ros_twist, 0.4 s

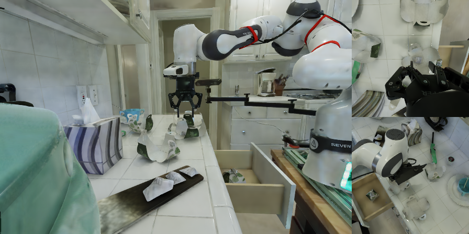R 467 -164 301, 1 -7 -100, -100 -2 -1, 57. Camera 428 550 450, 11 -97 -21, -99 -11 -2

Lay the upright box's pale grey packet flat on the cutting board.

twist: {linear: {x: 0.000, y: 0.003, z: -0.114}, angular: {x: -0.02, y: 0.00, z: -0.07}}
gripper: {position: 0.057}
